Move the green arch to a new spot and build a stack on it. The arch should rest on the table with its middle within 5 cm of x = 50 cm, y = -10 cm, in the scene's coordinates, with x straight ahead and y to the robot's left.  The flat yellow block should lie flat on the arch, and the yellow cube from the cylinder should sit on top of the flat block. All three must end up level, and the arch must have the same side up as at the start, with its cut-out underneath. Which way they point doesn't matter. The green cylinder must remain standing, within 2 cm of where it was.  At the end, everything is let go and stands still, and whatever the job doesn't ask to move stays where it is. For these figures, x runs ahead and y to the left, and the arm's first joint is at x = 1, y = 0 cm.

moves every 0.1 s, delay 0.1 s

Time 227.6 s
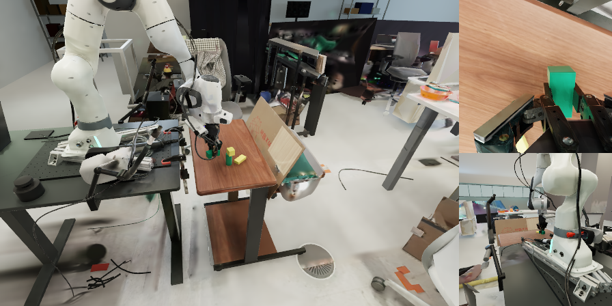C535 R482655466499600499446500584030e411501477

R489492498501506499490
R490492500501505500490
R491491501501504500490
R491491501501504500490
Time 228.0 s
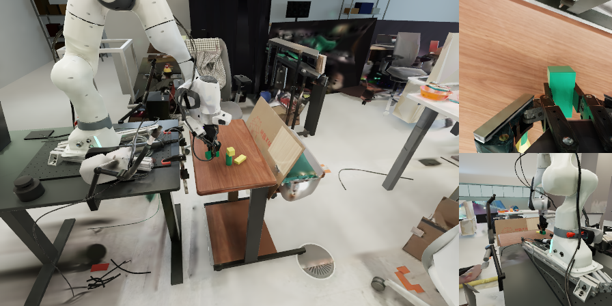C535 R481656465500600499448501585030e411500477

R491491501501504500490
R492492501501504500490
R494494501
R496497501
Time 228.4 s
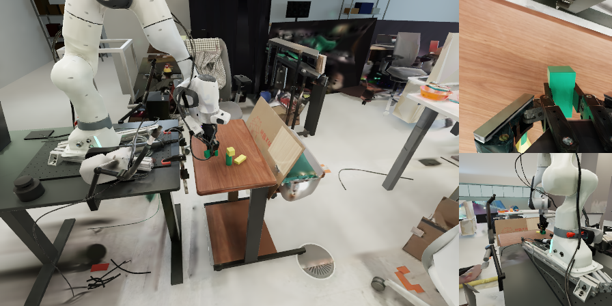C535 R480654465500600500451500587030e409499476

R498499501
hold
R501502501
R501502501
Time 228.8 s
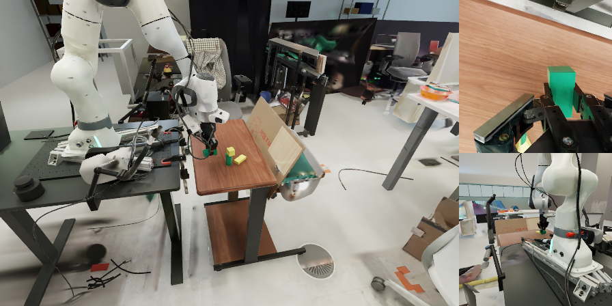C535 R479653465500600501452500588030e408498476

R501502500
R501502500
R501502500
R501502500
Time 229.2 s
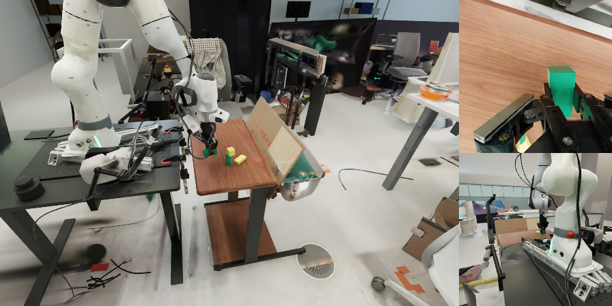C535 R479653465500600500452500588030e408498476

R501502500
R501502499
R501509499
R501515499
R501518500
R504517500
R506515500
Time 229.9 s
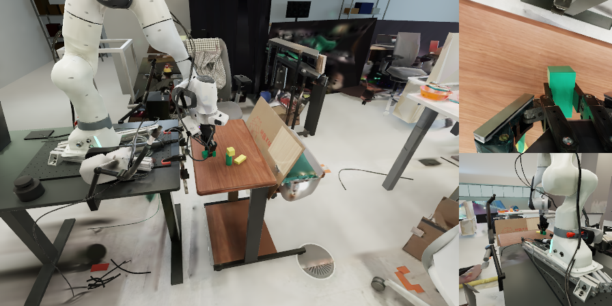C535 R477656465498600500453499588030e410499477

R507514500
R508513500500498498490
R508512499500498498490
R508511499500498498490
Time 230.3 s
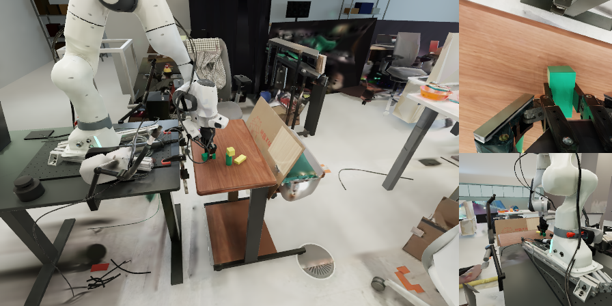C535 R477660466498600500453499588030e412502477

R507510498500498497490
R507508499501498497490
R507505499501498498490
R507503499
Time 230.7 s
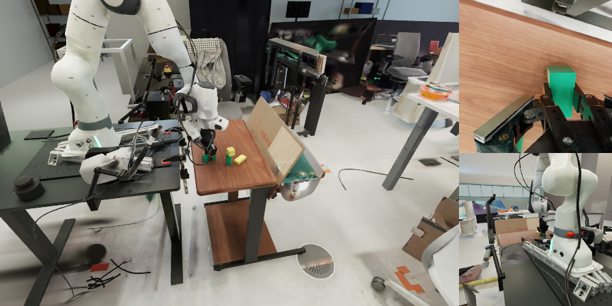C535 R477662466498600499453500588030e414503478

R507502498501498498490
R506502499501498498490
R506502499
R505502498
